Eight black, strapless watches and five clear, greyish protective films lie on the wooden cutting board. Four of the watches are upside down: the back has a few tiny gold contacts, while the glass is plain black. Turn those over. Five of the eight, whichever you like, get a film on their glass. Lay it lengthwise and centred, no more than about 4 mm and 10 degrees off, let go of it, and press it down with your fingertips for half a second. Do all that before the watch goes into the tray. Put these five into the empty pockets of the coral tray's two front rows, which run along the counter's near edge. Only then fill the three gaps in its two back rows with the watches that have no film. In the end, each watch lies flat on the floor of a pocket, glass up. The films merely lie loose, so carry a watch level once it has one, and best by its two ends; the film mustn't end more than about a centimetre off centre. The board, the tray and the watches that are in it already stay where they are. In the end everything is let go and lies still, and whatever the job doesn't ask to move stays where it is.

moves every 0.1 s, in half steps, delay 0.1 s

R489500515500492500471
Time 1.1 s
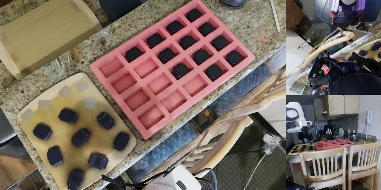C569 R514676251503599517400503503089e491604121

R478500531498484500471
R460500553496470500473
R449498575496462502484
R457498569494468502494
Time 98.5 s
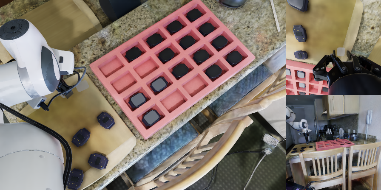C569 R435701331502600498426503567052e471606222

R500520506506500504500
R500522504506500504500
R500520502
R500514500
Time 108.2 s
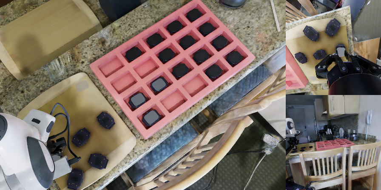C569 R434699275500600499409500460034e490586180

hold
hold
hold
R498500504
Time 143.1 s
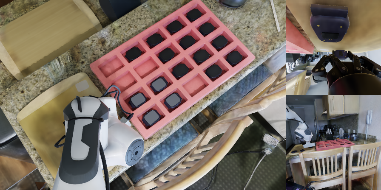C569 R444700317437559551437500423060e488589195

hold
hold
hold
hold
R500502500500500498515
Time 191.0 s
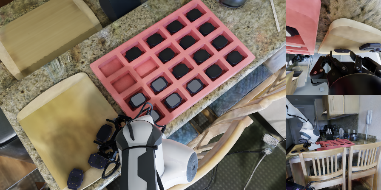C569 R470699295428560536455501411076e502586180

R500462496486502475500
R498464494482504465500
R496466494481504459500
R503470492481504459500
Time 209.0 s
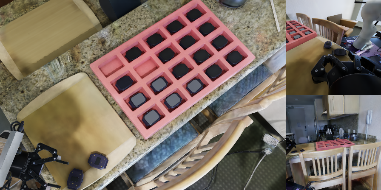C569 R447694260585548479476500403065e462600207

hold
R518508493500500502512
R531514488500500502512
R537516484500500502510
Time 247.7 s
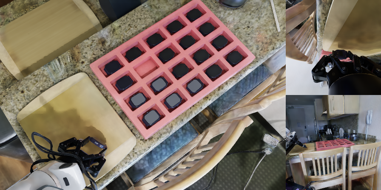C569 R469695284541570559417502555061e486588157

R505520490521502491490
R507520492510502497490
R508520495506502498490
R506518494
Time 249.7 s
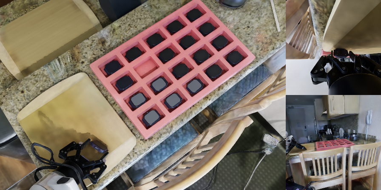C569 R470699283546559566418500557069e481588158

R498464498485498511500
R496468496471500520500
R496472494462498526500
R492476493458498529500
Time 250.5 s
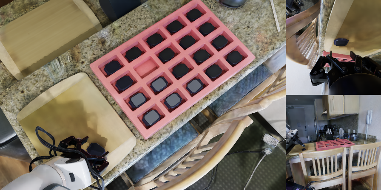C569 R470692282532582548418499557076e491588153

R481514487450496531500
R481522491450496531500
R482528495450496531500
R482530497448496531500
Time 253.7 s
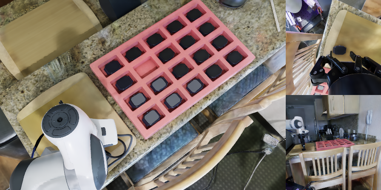C569 R467697279500600499417500556076e496585173

hold
R500510496500502500500
R500518494
R500524494502504500500
R500528496
R500522500504506500500
R498522504504504500500
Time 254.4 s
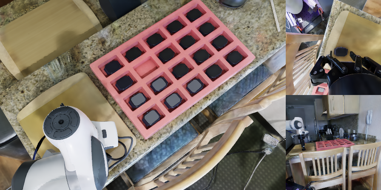C569 R467699277500600498417501556076e496585173

R497522508504504500500
R497526510504504500500
R497524510504504500500
R497522512
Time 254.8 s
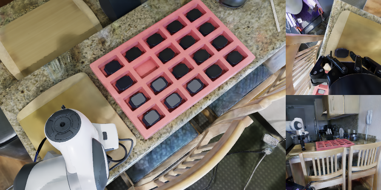C569 R467701277500600498417501556076e496585173

R497516512
R497514512
R497512514
R497512514
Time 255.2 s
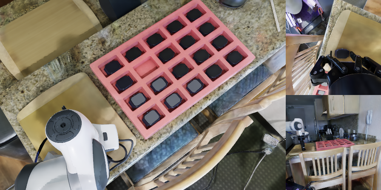C569 R467702277500600498417501556076e496585173

R497512510
R500508506
R500504504
hold
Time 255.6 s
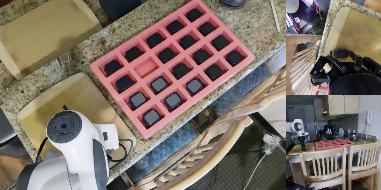C569 R467703278500600499418500558076e495585174

hold
hold
hold
R500498500500500500479
R498498500500500500479
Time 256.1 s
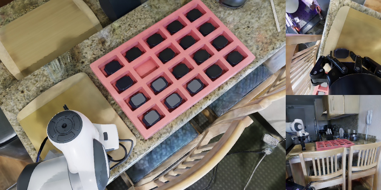C569 R467704278500600500418500558074e495585175

R500498500500500500481
R500498498500500500492
R500498498500500500494
R500498498500500500494
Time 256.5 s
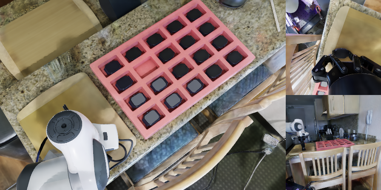C569 R467703278500600500418500558061e495585174

R500498498500500500494
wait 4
R500480498
R500462498500498500490
R511440519500484500490
R522426538498472498490
R536436561498462498490
R549456577496458498490
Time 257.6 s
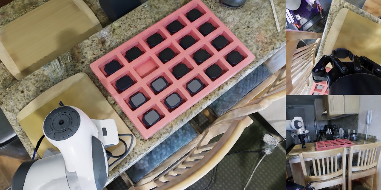C569 R467696281499600502415498552061e496585173

R551478578496460498490
R552496584494460496490
R552506590492458495490
R546508585492462495490
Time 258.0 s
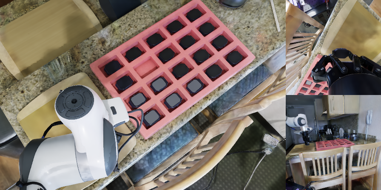C569 R474691291498600503406498535061e496586177

R548508591492460495490
R548508593494460498490
R542506587494462498490
R544506589494462498490
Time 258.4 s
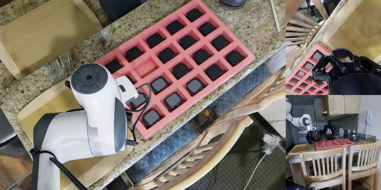C569 R480691303500600503402499517061e493587187

R546506591494460498490
R544506587494462500490
R546506591494460500490
R548506595494460498490
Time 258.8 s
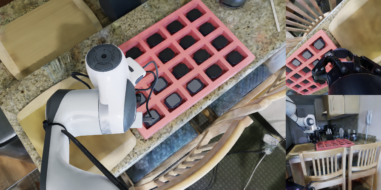C569 R486691314499600502400499499061e492589197

R544506589494462498490
R546506593494460498490
R548506595494458498490
R544506591494462498490
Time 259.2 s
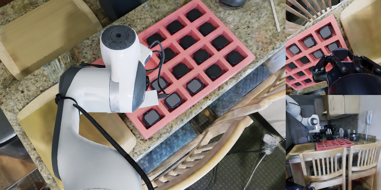C569 R493691325499600502402500481061e491593207

R546508593496462498490
R546508597496460498490
R540508591496462498490
R540510591496462498490
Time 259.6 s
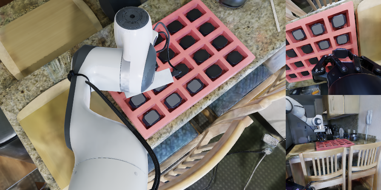C569 R500691337500600502407500464061e491599218

R534512587496462500490
R531512580496466500490
R524510566496472500490
R517520551496478500490
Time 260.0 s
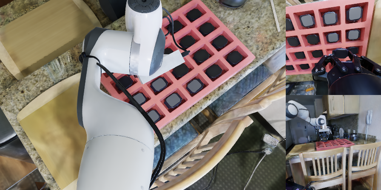C569 R505692347500600501413500450061e493606227

R509526541496482498490
R506528532496484498490
R504526526498486500490
R503518520498488500490
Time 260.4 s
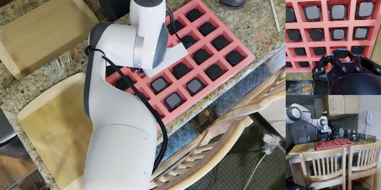C569 R507695351500600501417500444061e494610232

R503516516498492500490
R501516512498494500490
R499520510498494500490
R499524510498494500490
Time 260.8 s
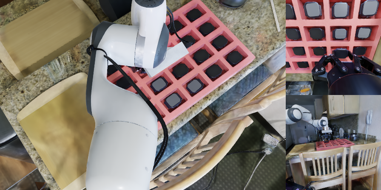C569 R508697352500600500418500443061e494612234

R499520510500494500490
R499516512
R499510512
R499508512
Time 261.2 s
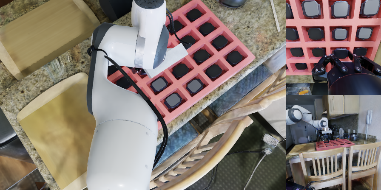C569 R508699352499600499418499443061e494613234

R499508512
R499508512
R499508512
R499506510
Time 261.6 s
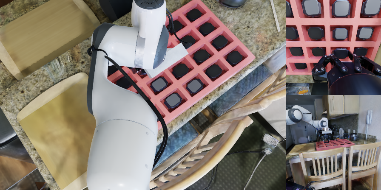C569 R507699352499600500419499442061e494613234

R499502508
R500500506
hold
hold
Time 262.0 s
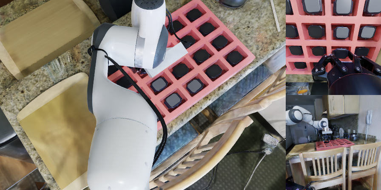C569 R507700354500600500420500441061e494614235

hold
hold
hold
R500498496498500498514
R500498496498500498507
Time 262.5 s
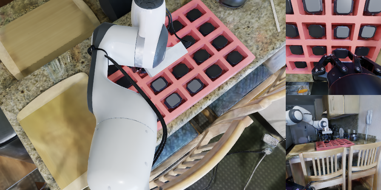C569 R507700354500600500420500441061e494614235

R500480496498500498507
R502462496
R502426494
R503398492
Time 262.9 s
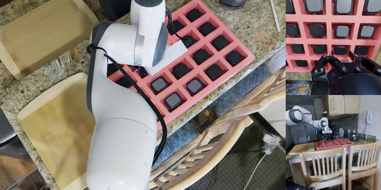C569 R507697355500600501420500440067e494614235

R507368490
R509350489
R513388489
R513436489
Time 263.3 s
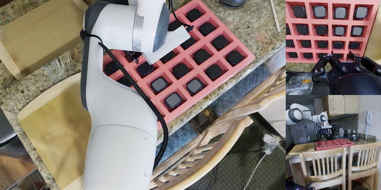C569 R506682355499600501420500439067e494613235

R513480491
R513502491496504498500
R513506491496504498500
R513502491496504498500
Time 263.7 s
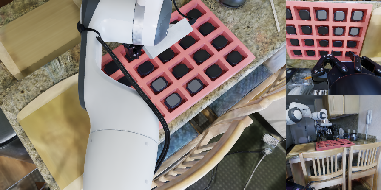C569 R506674355499600501420500439067e495613234

R511500493
R506498496
R504498498
hold
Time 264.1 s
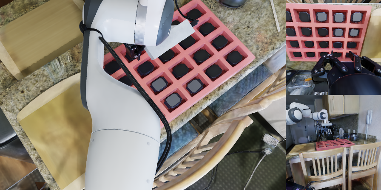C569 R507674354499600500420499440067e495613234

hold
hold
hold
hold
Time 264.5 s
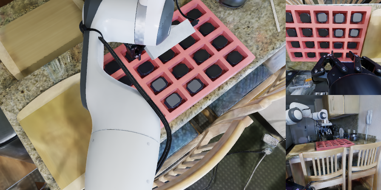C569 R508674354500600500419500441067e495613234

hold
hold
hold
hold
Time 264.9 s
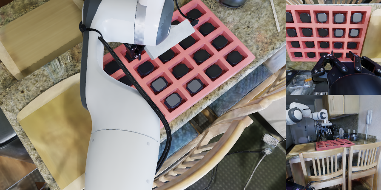C569 R508674354500600500419500441067e495613234

hold
hold
hold
hold
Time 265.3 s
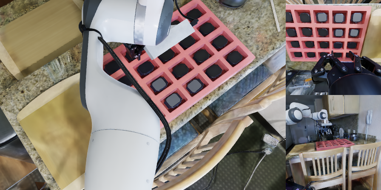C569 R507674354500600500419500441067e495613234

hold
hold
hold
hold
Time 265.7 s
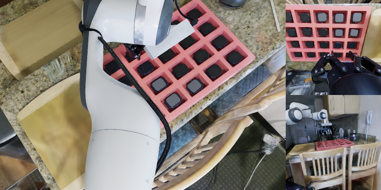C569 R507674354500600500419500441067e495613234

done
